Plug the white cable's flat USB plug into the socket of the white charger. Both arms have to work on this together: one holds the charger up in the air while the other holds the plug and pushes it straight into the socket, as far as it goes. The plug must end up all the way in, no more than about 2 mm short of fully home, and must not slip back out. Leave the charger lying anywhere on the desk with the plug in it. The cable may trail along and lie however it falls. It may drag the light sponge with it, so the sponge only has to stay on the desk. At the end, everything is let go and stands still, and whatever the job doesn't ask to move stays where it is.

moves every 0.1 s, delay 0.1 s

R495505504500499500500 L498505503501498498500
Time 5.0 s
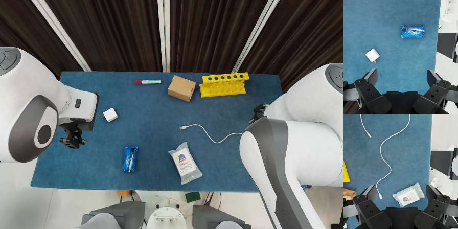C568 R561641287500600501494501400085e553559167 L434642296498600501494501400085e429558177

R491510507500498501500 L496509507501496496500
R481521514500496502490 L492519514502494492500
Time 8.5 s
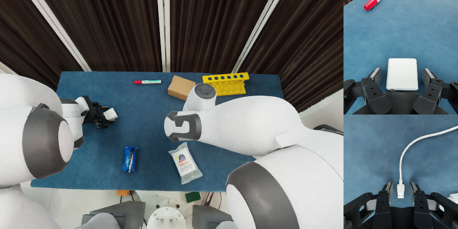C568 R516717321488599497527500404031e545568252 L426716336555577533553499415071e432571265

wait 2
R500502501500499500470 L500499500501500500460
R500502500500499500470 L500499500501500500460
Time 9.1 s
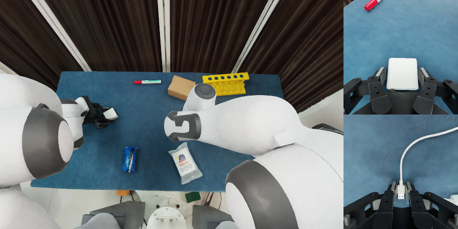C568 R516718321488599497528500404015e545568252 L426716336555576534553500415053e432571265

R500500499500500500487 L500500500500500500460
R500500499500500500487 L500500500500500500460
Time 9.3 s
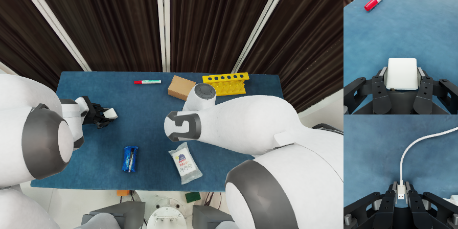C568 R516718321488599497528500404013e545568252 L426716336555577534553500415048e432571265

R500500499500500500487 L500500500500500500460
hold
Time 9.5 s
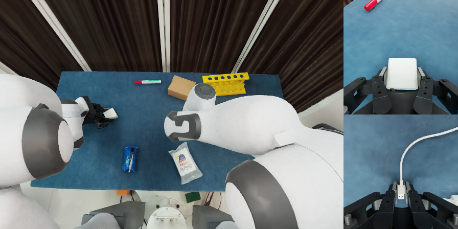C568 R516718321488599497528500404013e545568252 L426716336555577534553500415048e432571265

R500496499 L500491500
R500491499 L500483500
R500482500 L503466499500501500490
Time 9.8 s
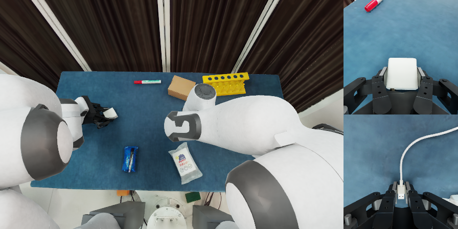C568 R516717321488599497528500404013e545567252 L426714337555576534553500415048e432569263

R500475500 L506457497
R499468500 L531463491499507500490
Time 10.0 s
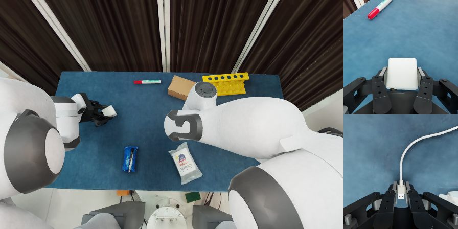C568 R516713321488599497528500404013e545566249 L427707337555576534552500415048e432565258

R499465499 L554475486499513501490
R487465502499504499490 L569492484499515501490
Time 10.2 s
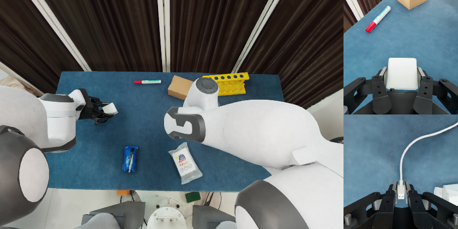C568 R516707321488599497528501404013e546563245 L434699334558576530546500411048e432561250

R475468504499507499490 L567496487500514501490
R465481506500507500490 L563497486500514500490
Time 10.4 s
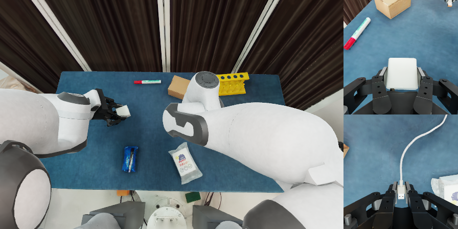C568 R513699322488599497524500403013e546560240 L450698331560577523535500406048e435559247

R467491507500508500490 L562497486500515500490
R475498506499507500490 L553497489500512500490
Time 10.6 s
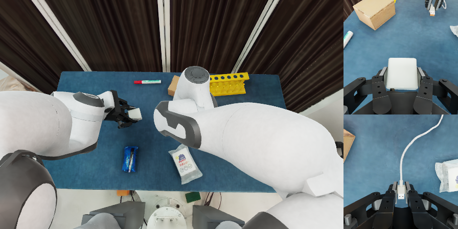C568 R505696323487599498518500402013e544560239 L463697328562576516525500403048e437559246

R477498507500505500490 L543498491500510500490
R485497504500504500490 L527498495500506500490
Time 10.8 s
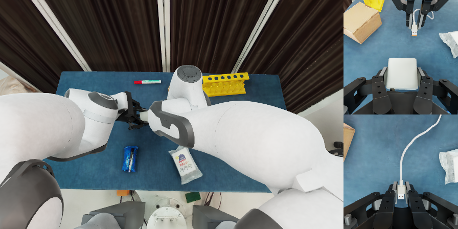C568 R500695324487599498514500401013e543561240 L474697325564576510516500401048e440558245

R490498503 L520499497500504500490
R496499502 L507500500
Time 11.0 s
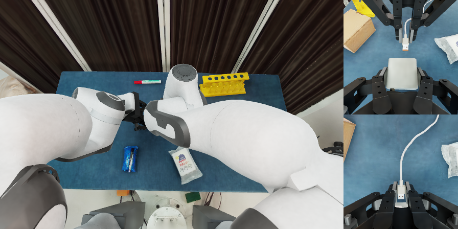C568 R497695325487599498511500401013e542561241 L480696324564576508512500401048e441559245

R498500502 L502500501
hold
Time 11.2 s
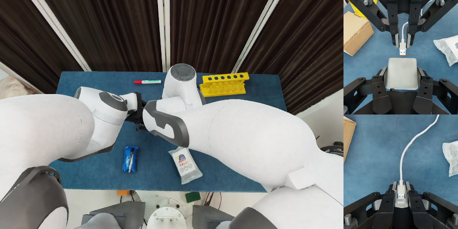C568 R497695325487599499511500401013e542561241 L481696323564576507511500401048e441559244

hold
hold
